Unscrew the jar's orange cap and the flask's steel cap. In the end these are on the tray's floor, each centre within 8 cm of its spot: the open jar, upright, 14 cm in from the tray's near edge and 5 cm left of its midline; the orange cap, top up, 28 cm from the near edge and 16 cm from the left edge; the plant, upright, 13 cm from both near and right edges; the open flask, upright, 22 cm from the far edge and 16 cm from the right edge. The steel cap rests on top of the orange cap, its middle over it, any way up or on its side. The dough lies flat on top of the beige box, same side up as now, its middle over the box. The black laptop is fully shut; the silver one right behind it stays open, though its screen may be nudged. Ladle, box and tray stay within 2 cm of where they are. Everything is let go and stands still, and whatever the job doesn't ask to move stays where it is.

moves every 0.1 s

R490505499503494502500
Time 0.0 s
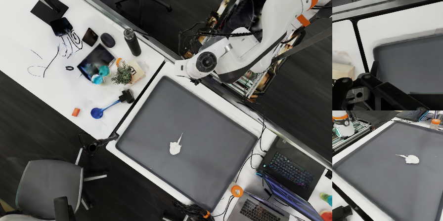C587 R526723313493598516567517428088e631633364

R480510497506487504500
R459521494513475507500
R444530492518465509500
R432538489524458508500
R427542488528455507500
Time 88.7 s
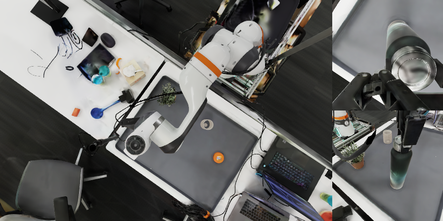C587 R472729229499600500599501517057e555648315

R501506503501428499490
R500503503501431500490
R501501503501438500490
R500500504501445500490
R500498503501455500490
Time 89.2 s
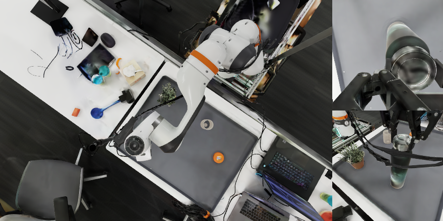C587 R472729229500600500556500583057e553649316

R500496503501462500490
R500492503501473500490
R500487502501482500490
R499482502500490500490
R499478502500495501490
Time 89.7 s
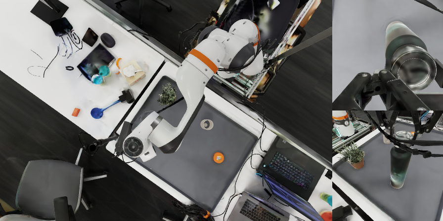C587 R472726229500600500530499595057e553650317

R499482502
R500488502
R501492502
R501494502
R501495502
R501495502
R501495502
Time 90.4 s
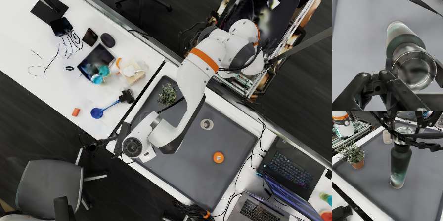C587 R472723229500600500528500596057e553650317

R501496503
R500496503
R501497503
R501499503
R501500502
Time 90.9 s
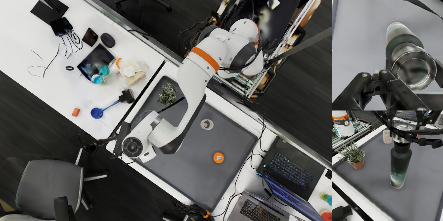C587 R472722229499600500528500596057e553649317

R501501501
R501502501
R501502501
R501502501
R501501501
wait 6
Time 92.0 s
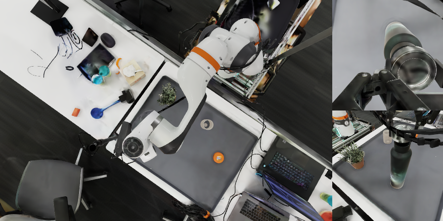C587 R472722230499600501528499596057e554648317

hold
R512500494500503500490
R524499489499506500490
R548497480499512500490
R568496471499518500490
R582501467499522501490
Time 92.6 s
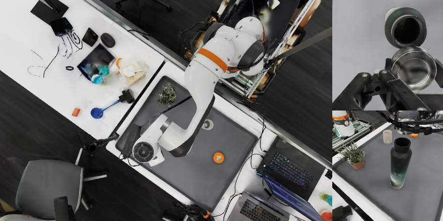C587 R485722225501600501537499593057e559645317

R589506466499525501490
R588517468499526502490
R585526471499528502490
R581535472499528502490
R578540472499529501490
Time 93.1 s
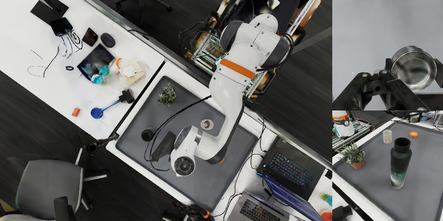C587 R518730213500600502562498578057e572637315

R577543471498529501490
R576543469498529501490
R575542467497528501490
R574541466497528501490
R572542465498528502490
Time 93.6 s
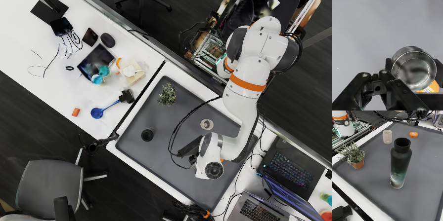C587 R548747204501600502584498554057e578637310

R572544463498528501490
R572546460498528501490
R573547459498527500490
R569546460498526500490
R565545461498525500490
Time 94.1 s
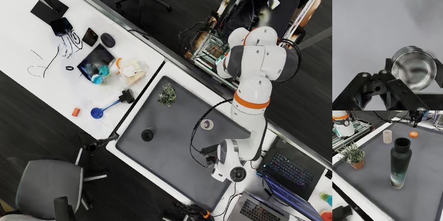C587 R576763195500600503597500526057e579642300

R552548465498521500490
R541551467498517500490
R524549471498512500490
R513547475498509500490
R505537478498506499490
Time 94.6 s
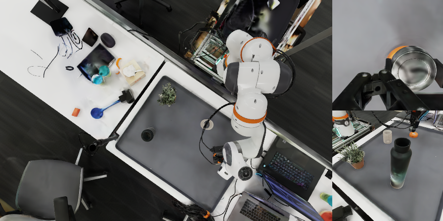C587 R589780191500600502599500511057e580649289

R502528480498504500490
R502521481498503500490
R503517482498503500490
R505512482498503500490
R505509483498503501490
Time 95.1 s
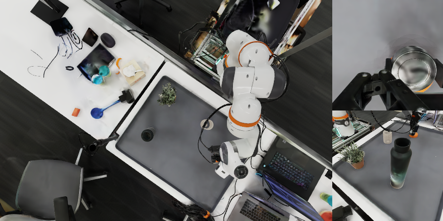C587 R588786191501600502600499510057e578653286

R504506483498503501490
R504505484498503501490
R504505484498502501490
R504505485
R504505487
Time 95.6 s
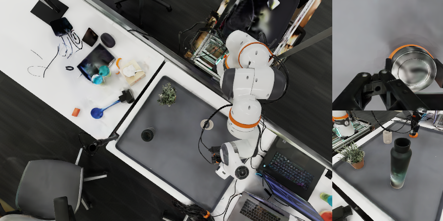C587 R589786188500600501600500509057e578653285

R503504491
R501504495
R500504499
R500504501
R499504502
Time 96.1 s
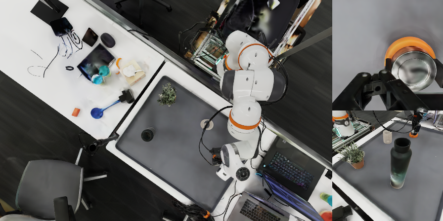C587 R589786186500600500600500508057e579655284

R499504502
R500504502
R500504502
R500504502
R500504502
R500504502
R499504502
R500504502501500499518
R500504502501500499518
R500504502501500499518
R501502502501500499510
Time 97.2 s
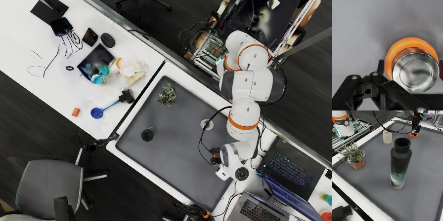C587 R589788186500600500600500507075e578655283

R501500502
R500495500
R499493500
R499493500
R500494502
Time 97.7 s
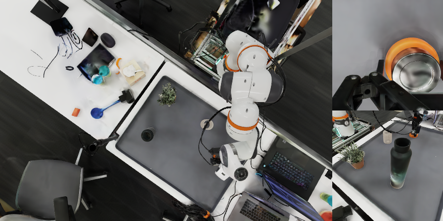C587 R589789186501600500600499507076e578656283

R500495503
R501495503
R501484504
R501473504
R505452502500502499500
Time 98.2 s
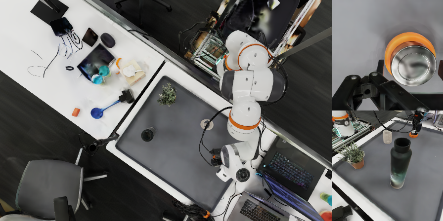C587 R590784184500600499600500507076e579654285

R508434500500504498500
R518424492498508495488
R526421485497511493488
R534424477496514490480
R538429471496517488490
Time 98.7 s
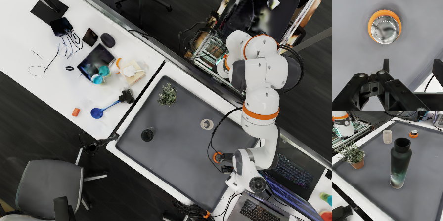C587 R599756178507599493600492495058e584645292

R540433467497520486481
R541435464497521485490
R542436462498521484481
R543436461498521484490
R548440458499521483479
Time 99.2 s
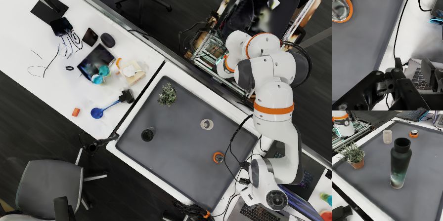C587 R615730165521596483593475473032e589643293

R552446455499521483488
R556460452500519483479
R557474450501518483489
R550490454502515484482
R543500457503513486492
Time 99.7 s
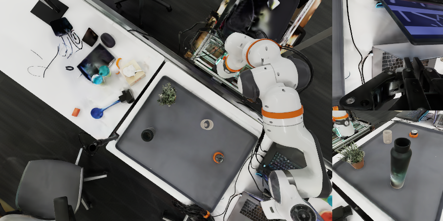C587 R636714151533591474580459456006e593647287

R530506465503510489490
R521507471502507491500
R510507479502505494500
R503506485502504496500
R498506489502503498500
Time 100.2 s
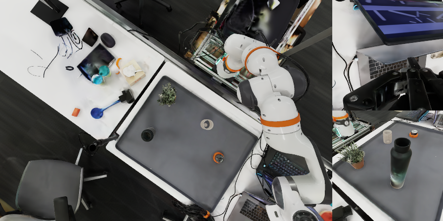C587 R644714144538588473574453452000e595653280

R497506492502503498500
R497507494502503499500
R498507495502503499500
R499507496
R500505497
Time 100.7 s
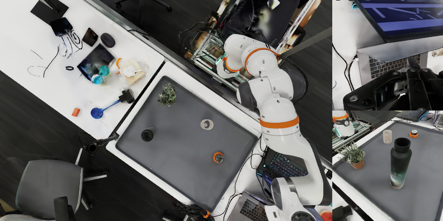C587 R643715143538588473573453450000e595654279

R500502499
hold
hold
R500498501
hold
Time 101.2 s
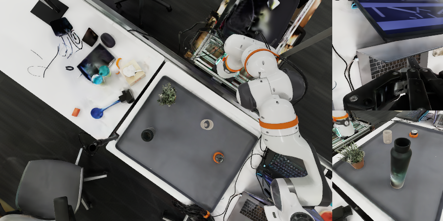C587 R643715142538588473572453449000e595655278

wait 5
R505511500
R511523498
R514537496
R514548494
R511547496
R509541500
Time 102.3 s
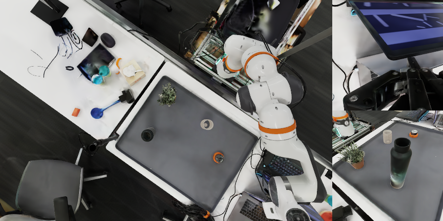C587 R648728142539589476572454448000e596658276

R512525512
R517511524498500502500
R528502542500500504500
R541498560503499506500
R553500575505499507500
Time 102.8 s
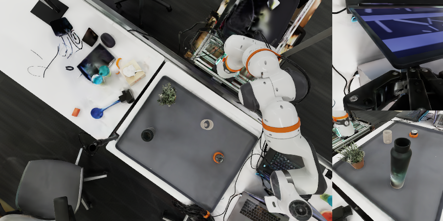C587 R653729148537589475573455448000e598653280

R560504585506499509500
R563514588506499509500
R564522587506500509500
R562534582505500509500
R554542577505500510500
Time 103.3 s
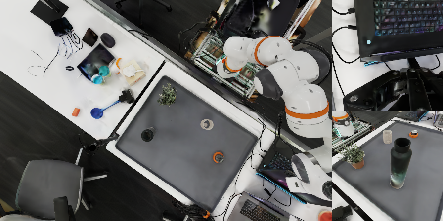C587 R674733176528595484577468445000e606642291

R543550569504500510500
R535555562503500510500
R528563553503499510500
R525568546502499510500
R521572536502499509500
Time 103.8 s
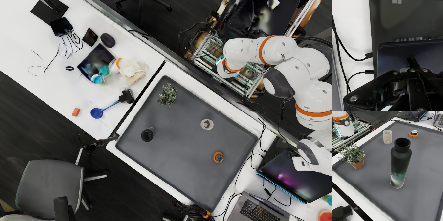C587 R687753198515599492580483443000e614642292

R519575527502499508500
R515569517501499505500
R513562510
R510546504
R508533500
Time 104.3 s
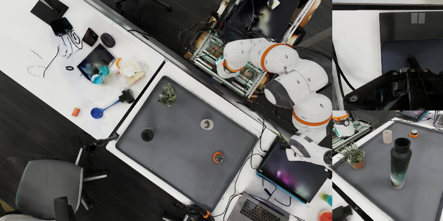C587 R690776205508600496581491441000e619649285

R507522499497498499500
R507515498497498499500
R508513498497498499500
R508512498497498499500
R509510497497498499500
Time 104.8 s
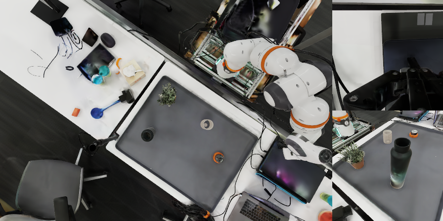C587 R689780205507600497581492441000e620651283

R509508497497498499500
R509508497497498499500
R508508498497498499500
R508508498497498498500
R508508498498498498500
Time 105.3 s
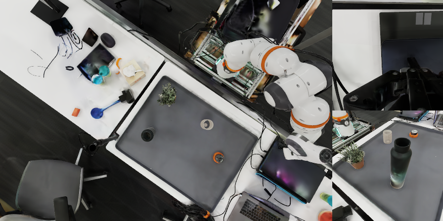C587 R690780204507600496581491442000e620651283

R507508499
R506508499
R506508500
R506508500
R505508500
R505508500
R505508500
R505508500
R505508500
R505508500
R505508500
R505495501
R505483501
R496461503499499499514
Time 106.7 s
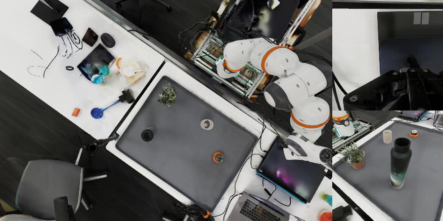C587 R691779204508600494581490442001e619650284

R488441506499499499513
R468430514500499500536
R449428524501497501527
R436435533502497502540
R430443538502496502540
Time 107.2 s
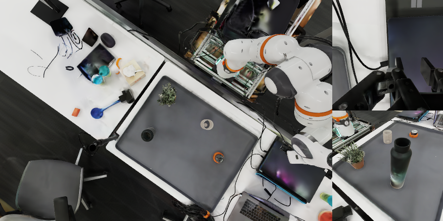C587 R680758203510599493579488441036e614640295

R436453538501496502540
R444461536501496502540
R458471533501496502537
R470479529501496502528
R482487524501496502519
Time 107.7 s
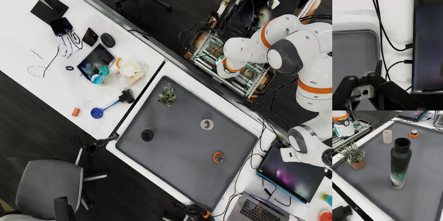C587 R663746209510599493580488441084e611631311

R489493520501497501509
R493496516501497501500
R495498514502497501500
R496498513501496501500
R496497512501496501500
